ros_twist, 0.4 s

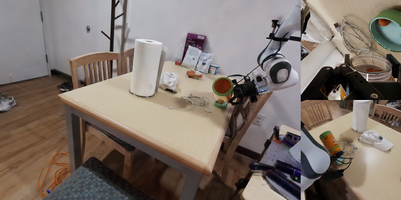R 432 -112 64, 73 47 -50, -67 32 -67, 62. Camera 137 826 408, 58 -69 -43, -71 -69 14

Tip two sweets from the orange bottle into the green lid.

twist: {linear: {x: 0.000, y: 0.002, z: 0.002}, angular: {x: -0.01, y: -0.01, z: 0.01}}
gripper: {position: 0.022}
